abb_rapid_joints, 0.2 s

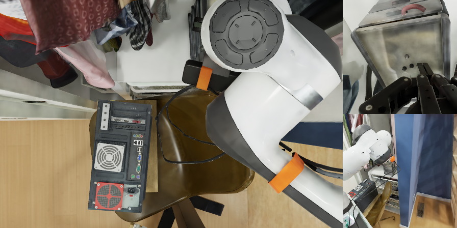R joints -43 56 80 -114 -87 117 64, 617 242 179, 39 -7 -92, -15 98 -14, 5. Camera 372 317 731, 5 -7 -100, 37 -93 8
MoveAbsJ [-43.0,55.8,80.2,-114.4,-87.2,116.7,63.6], vmax, fine, tool0;
g_MoveTo 5.0;

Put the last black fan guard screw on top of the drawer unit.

MoveAbsJ [-43.2,55.8,80.3,-114.6,-87.1,116.7,63.6], vmax, fine, tool0;
g_MoveTo 1.8;
